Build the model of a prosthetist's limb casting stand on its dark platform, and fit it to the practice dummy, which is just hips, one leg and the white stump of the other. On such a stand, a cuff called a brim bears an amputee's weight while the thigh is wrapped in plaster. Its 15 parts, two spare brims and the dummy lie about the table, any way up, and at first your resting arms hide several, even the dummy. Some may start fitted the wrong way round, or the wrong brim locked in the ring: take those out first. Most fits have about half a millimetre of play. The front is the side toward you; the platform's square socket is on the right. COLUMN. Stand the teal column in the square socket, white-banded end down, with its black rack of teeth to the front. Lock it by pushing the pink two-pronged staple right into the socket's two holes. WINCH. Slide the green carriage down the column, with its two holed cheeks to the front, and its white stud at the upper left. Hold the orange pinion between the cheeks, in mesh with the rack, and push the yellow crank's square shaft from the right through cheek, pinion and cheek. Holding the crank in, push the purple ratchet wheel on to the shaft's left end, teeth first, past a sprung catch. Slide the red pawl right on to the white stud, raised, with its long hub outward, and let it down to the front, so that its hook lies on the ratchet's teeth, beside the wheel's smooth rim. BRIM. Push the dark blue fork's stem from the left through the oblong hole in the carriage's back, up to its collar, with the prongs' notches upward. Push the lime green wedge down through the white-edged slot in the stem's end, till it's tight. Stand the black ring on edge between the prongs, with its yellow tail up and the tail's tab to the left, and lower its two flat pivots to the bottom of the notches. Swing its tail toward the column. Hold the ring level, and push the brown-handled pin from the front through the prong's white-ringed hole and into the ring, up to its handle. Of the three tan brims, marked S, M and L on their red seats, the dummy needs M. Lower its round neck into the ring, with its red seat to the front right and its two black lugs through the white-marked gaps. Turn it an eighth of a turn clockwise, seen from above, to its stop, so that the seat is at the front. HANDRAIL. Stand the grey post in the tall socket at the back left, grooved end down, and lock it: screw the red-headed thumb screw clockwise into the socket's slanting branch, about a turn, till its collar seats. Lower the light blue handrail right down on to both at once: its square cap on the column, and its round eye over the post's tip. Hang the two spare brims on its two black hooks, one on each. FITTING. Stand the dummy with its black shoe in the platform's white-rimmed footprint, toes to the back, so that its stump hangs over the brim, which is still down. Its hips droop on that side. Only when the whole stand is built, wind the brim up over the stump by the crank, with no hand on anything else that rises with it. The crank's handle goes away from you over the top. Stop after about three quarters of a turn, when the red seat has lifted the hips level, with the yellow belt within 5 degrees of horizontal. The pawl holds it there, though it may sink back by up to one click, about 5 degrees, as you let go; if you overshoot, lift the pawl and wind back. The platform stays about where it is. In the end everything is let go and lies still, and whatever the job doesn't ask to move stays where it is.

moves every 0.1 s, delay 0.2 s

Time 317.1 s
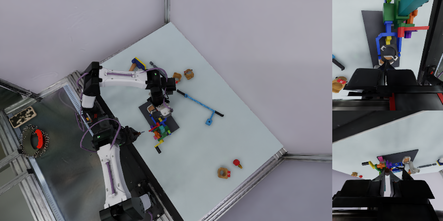C575 R465706278517598512459496591013 L490719314508587451416480450000

R514537531500489494490 L503503504500500497500
R522522525500495496490 L502504505500500497500
R525508520502499497490 L503504505500500497500
R523500516502500498490 L504502506500500496500
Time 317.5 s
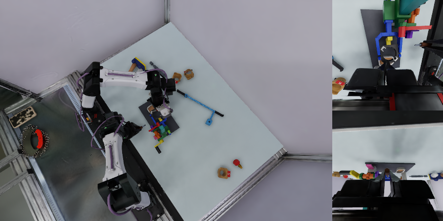C575 R466724287522597511445503584013 L489720314508587451416480450000

R513496512503499499490 L505500506500500496500
R506496509 L505498506500500496500
R502496508 L506496505500500496500
R501496507 L505496504500501496500
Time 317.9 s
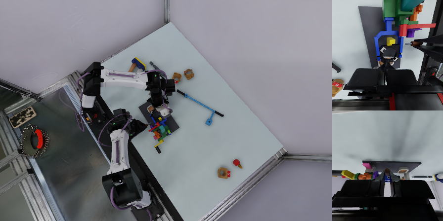C575 R472726290523597511446504584013 L489722315508587451416479450000

R501496506 L505496504500501496500
R502496506 L505496504500501496500
R501496505 L504496503500501497500
R501496505 L503496501
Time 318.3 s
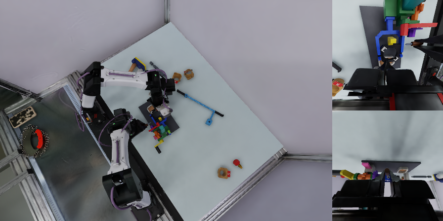C575 R472726291523597511445504584013 L489722316509587452416480450000

R501497504 L502496499
R501497503 L501496499
L501497499
L501497499
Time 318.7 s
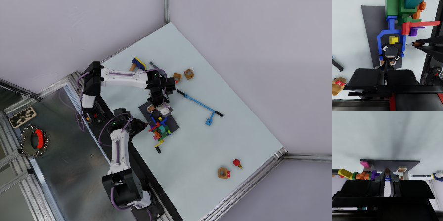C575 R472725292524596513445503583013 L490722316510587452415482450000

L501497499
L501497499
L501498499
L501499499
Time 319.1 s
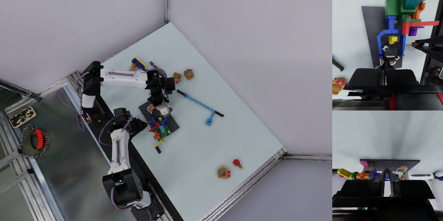C575 R472725292524596513445502583013 L490722316510587452415482450000

hold
L501499499
hold
hold
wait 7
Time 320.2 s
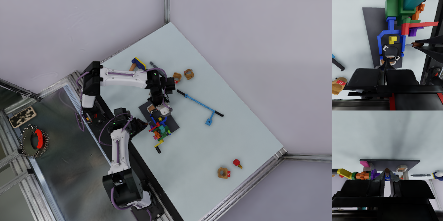C575 R472725292524596513445502583013 L490721316510587451415482450000

hold
R500499501501501498490
R501499502502501496490
R502500502502500495490
R503501502502500495490
R503502502501500497490
R503504502
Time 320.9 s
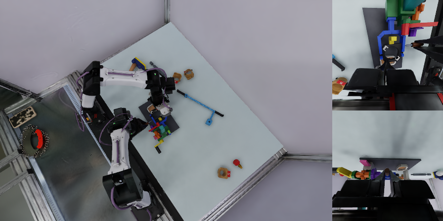C575 R473724293526595514445503584013 L490721316510587451415482450000

R502504501
R501504501
R502504501
R502505501
R502505501499500499490
R502505501
R502505501
R502504501
R502503501
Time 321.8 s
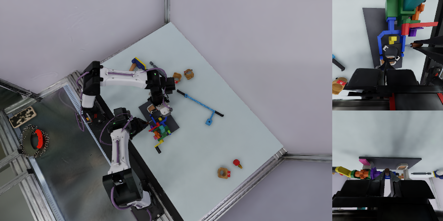C575 R474724293528595515445503584013 L490721316510587451415482450000

R502503501
R502502501
R501500501
hold
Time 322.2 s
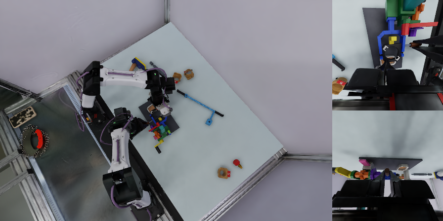C575 R474725293528595514445504584013 L490721316510587451415482450000

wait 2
R500500500500501501490
R500500501499501502490
R501500501
R502501501
R502501500
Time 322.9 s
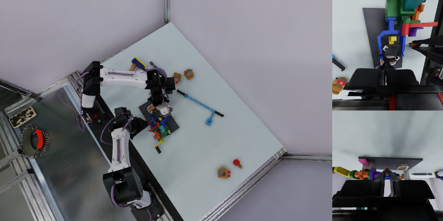C575 R475725294528595514446504584013 L490721316511587451415482450000

R502501500
R503501501
R504500501
R504499502500500501490
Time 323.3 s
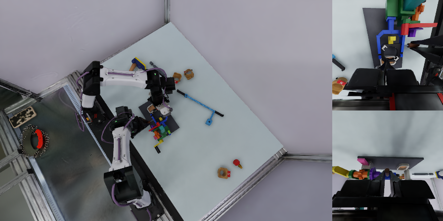C575 R476725295528595513446504584013 L490721316511587451415482450000

R504499502
R503500502
R504500503
R505500503
